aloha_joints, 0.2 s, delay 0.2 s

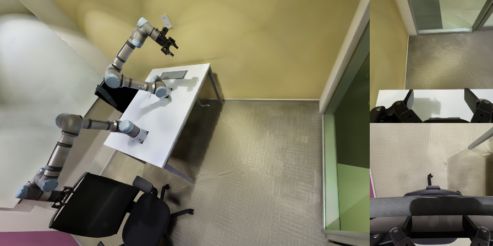R joints -178 -115 -77 -78 90 95, -109 -945 198, 0 1 -100, 6 100 1, 87. L joints -44 -53 -110 -85 70 42, 373 344 425, 49 2 -87, 1 -100 -1, 87. Camera 1159 -544 970, -56 37 -74, 82 38 -42
[-0.762, -0.919, -1.922, -1.487, 1.223, 0.726, 1.00, -3.101, -2.006, -1.349, -1.364, 1.572, 1.661, 0.99]

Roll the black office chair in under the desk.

[-0.762, -0.919, -1.922, -1.487, 1.223, 0.726, 1.00, -3.054, -1.996, -1.363, -1.357, 1.574, 1.711, 1.00]
